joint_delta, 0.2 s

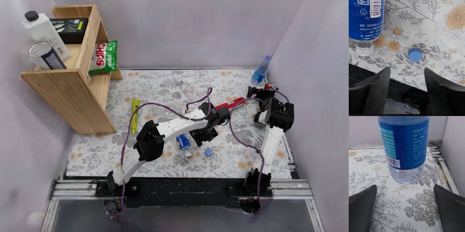R joints -21 149 74 80 -20 4, 585 -467 29, 100 -2 9, -2 -100 -2, 89. L joints -63 133 125 -83 -9 -92, 202 -99 94, 14 9 -99, 50 -87 -1, 56. Camera -167 29 961, 51 1 -86, 0 -100 -1

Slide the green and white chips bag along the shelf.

R492459469534488501501 L539450472469316691499
